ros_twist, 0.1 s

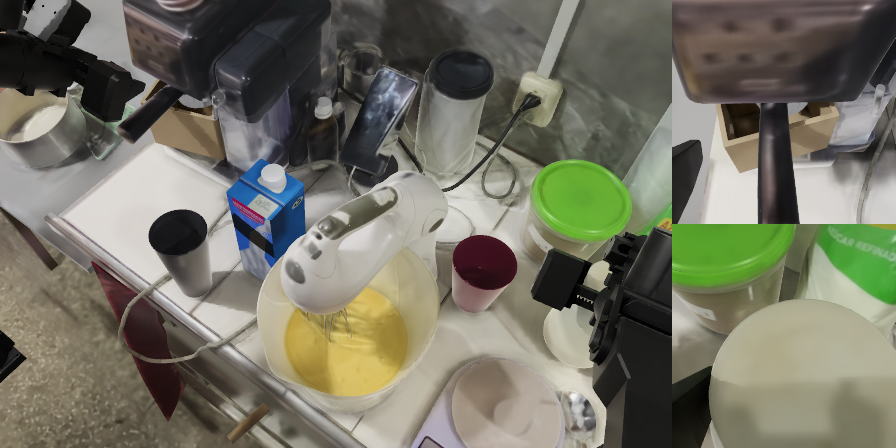R 513 -295 167, 73 9 -68, 13 -99 1, 73. L 346 365 290, 77 2 -64, 2 -100 -1, 86. Camera 47 -211 789, 46 33 -82, 59 -81 0

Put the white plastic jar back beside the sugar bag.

right_twist: {linear: {x: 0.000, y: 0.000, z: -0.049}, angular: {x: 0.00, y: 0.00, z: 0.00}}
right_gripper: {position: 0.060}
left_twist: {linear: {x: 0.000, y: 0.000, z: 0.000}, angular: {x: 0.00, y: 0.00, z: 0.00}}
left_gripper: {position: 0.086}
